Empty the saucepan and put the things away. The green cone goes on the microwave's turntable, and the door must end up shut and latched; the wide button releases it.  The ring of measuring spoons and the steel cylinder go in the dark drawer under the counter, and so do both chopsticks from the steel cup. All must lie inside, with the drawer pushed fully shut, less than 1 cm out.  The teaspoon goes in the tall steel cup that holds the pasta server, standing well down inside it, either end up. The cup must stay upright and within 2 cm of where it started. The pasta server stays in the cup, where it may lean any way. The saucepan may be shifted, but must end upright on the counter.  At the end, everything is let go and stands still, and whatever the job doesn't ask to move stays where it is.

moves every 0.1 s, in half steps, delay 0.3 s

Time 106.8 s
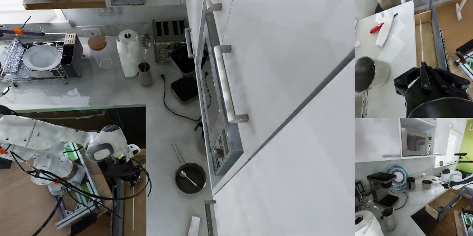C563 R445801305522579443403525496004e323698338

R501500494e498500504
R503496498
R503496498
R502496499
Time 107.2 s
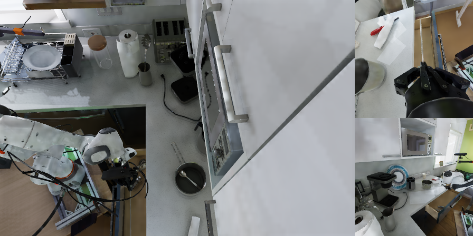C563 R443802301523577440403524494004e321699339

hold
hold
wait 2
R502528492
R502558482
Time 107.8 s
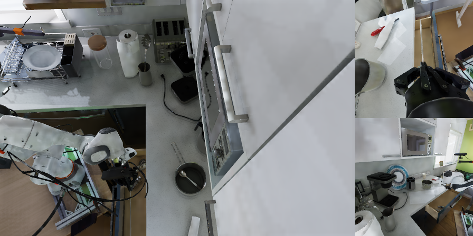C563 R443801301523576440403524494004e322699339

R503578476
R506572479
R504564485
R504568488
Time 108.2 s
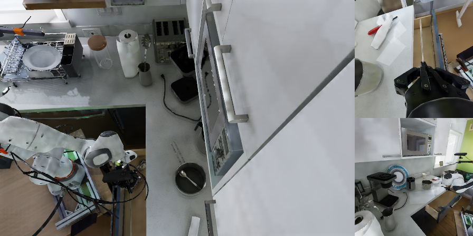C563 R443811298523577440403524494004e328698339

R504570492
R507570496
R506570498
R503570498
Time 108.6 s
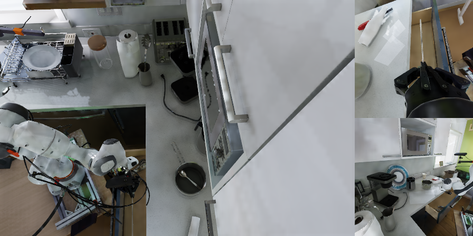C563 R443825296523577440403524494004e343697337

R503570498
R504570499
R506570498
R505570497
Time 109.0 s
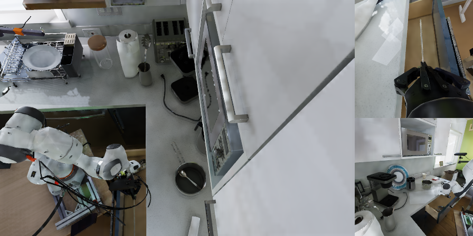C563 R443840295523577440403524494004e359699334

R503564498
R504540499
R504530499
R503528501
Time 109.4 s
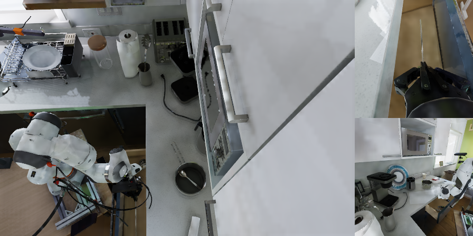C563 R443855295523577440403524494004e373703330

R502536499
R504530499
R504520499
R502516499
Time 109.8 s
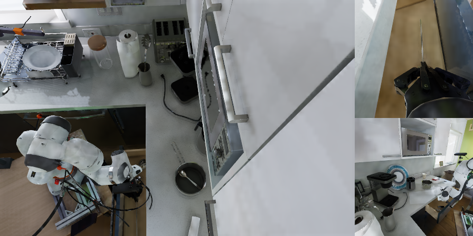C563 R443862296523577440403524494004e380706328

R502514499
R502514499
R502514499
R504514499
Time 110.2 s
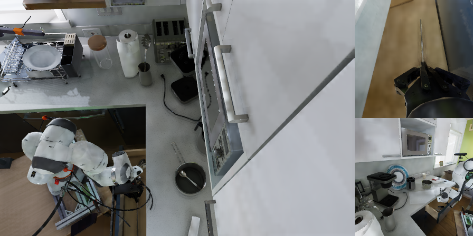C563 R443865295523577440403524494004e384709327

R503510501
R503504501
hold
hold
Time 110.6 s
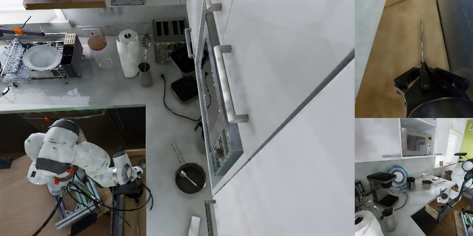C563 R443868296523577440403524494004e386710327

hold
hold
hold
hold
hold
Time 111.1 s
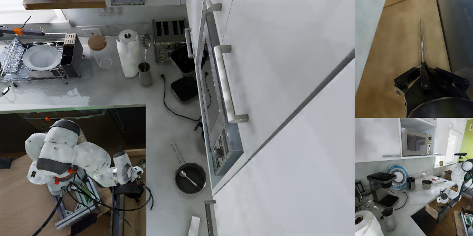C563 R444868296523576440403524494004e387711327

R500500500500500500514
R500500500500500500510
R500500500500500500509
hold
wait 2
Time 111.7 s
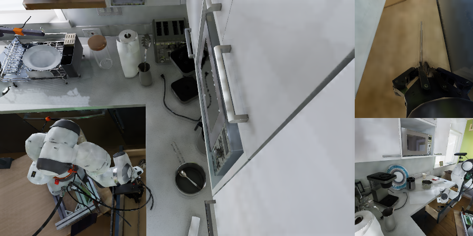C563 R444868296523576440403524494016e387711327

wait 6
R499466498
R499434498
R496410501
R491416501
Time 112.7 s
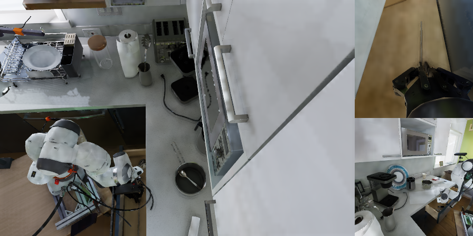C563 R444866295523576440403525494014e383709328

R491424501
R493422500
R494408499
R496398501
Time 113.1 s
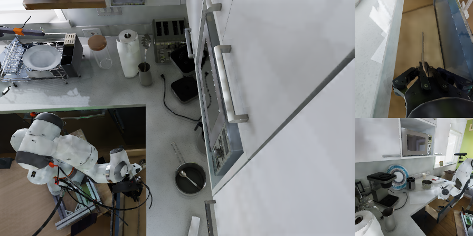C563 R444849295524576440403525494014e367701332

R498396523509498503516
R496402545521498506516
R496422570532496508512
R497438579537496509500
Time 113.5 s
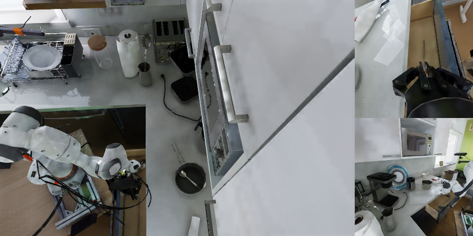C563 R445828297524577441403525494017e347697336

R497454586540494510500
R499450585540494510500
R499448585539494508500
R499448585537494509500
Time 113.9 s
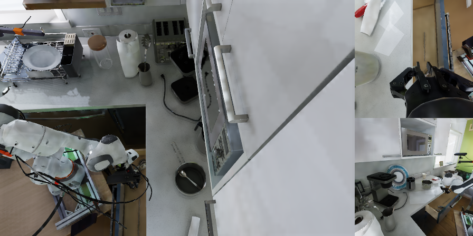C563 R445814313522590463403522497030e328698335

R500448584539494508500
R501446585540494510500
R501446585539494508500
R501448585539494508500
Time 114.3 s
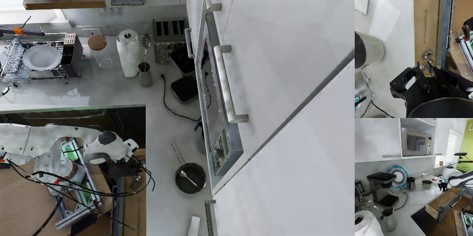C563 R445803331518598490402518499030e321699328

R501448585539494508500
R500446584540494507500
R501444585540494507500
R500446584538494506500
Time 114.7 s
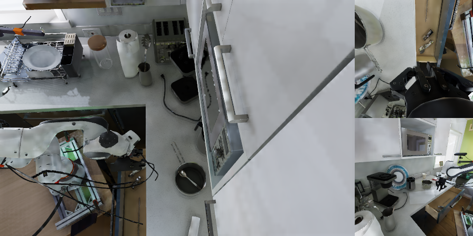C563 R446792349512597519401513500030e322700322

R503446584538494506500
R506446585538494506500
R505448583540494507500
R505446583540494507500
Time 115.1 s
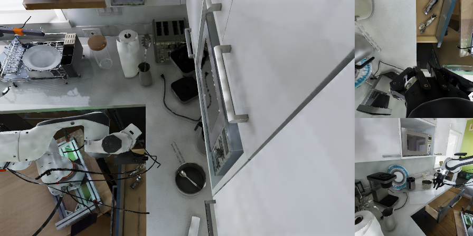C563 R446781367507589546400508499030e325700317

R505452576534494504500
R505462569527496504500
R505468562524496503500
R504478564521496503500
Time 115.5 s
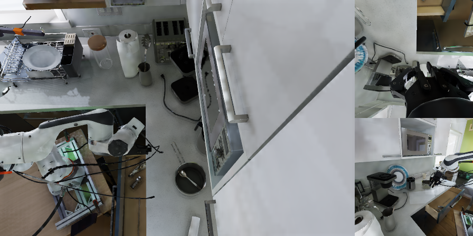C563 R447770384501573568400504497030e330700315

R505490566516498502500
R504496574510500501500
R505496547507500500500
R504498545507500500500
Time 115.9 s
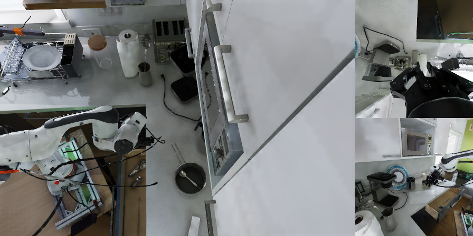C563 R447766398497563578400501495030e335699315

R505498554509500499500
R503502577509498499500
R505504552
R507500543506500501500
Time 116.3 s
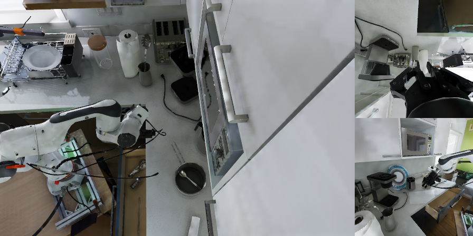C563 R448765409497558581400501495030e339698318

R505496554508500502500
R503500577510498501500
R508506552
R507500543506500498500
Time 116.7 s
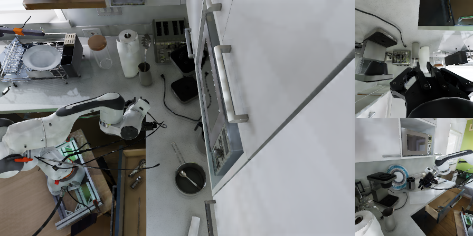C563 R448765421495555584400500495030e344697323

R504494553509500499500
R503502577510498501500
R506508553
R508500545504500499500
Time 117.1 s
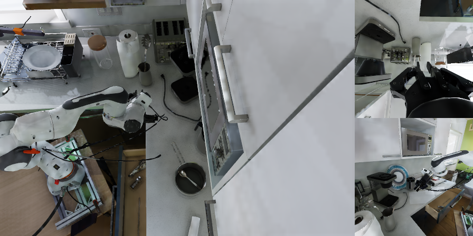C563 R449766433495551586400500494030e349697328

R505492552507500500500
R503500570509500499500
R506508553
R504500536506500501500
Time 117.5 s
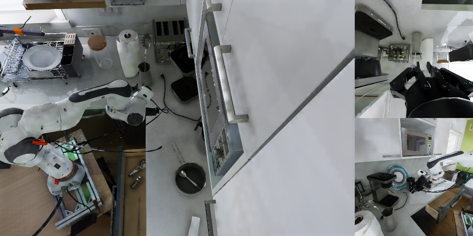C563 R449766444494547588400499493030e353697335

R504492531506500501500
R504498536506500501500
R504502531
R503498522504500499500
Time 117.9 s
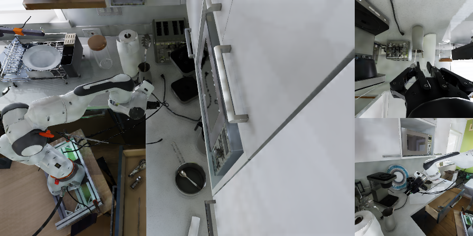C563 R450767454493544589400499493030e356698341

R504498517
R501500516
R503500515
R503496515503500498500
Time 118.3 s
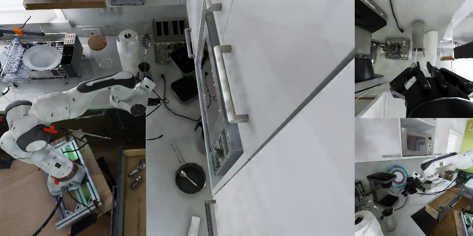C563 R450768459493543590400499493030e358698344

R503498515
R502500511
R502500506
R501498502
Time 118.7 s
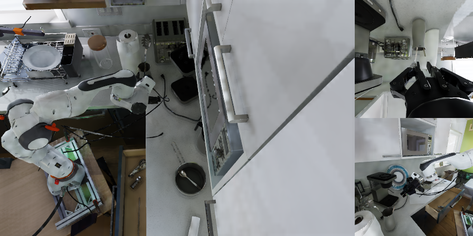C563 R450768462493542591400499492030e358699346

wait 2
R490516521507498496500
R477534542511496491500
R470550553511496488500
R486528533506498491500
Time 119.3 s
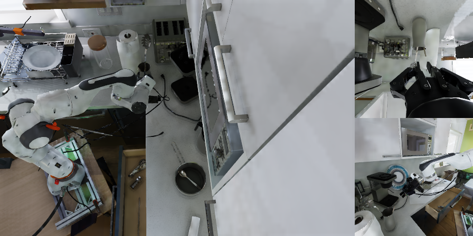C563 R450768464493540591400501492030e359699348

R492514527506498494500
R490514528506498494500
R484528537506498494500
R489524531504498495500
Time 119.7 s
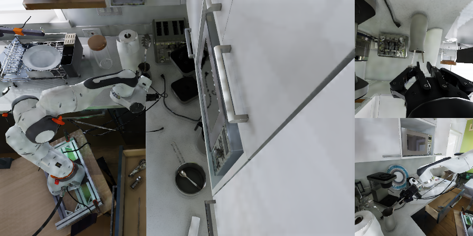C563 R446775472493536593401508489030e361701353

R499506517
R500502514
R498504516
R498506518
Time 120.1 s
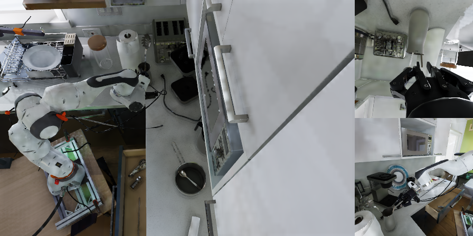C563 R443780478493534594401511488030e362702357

R501504516
R502502513
R502504513
R500506514
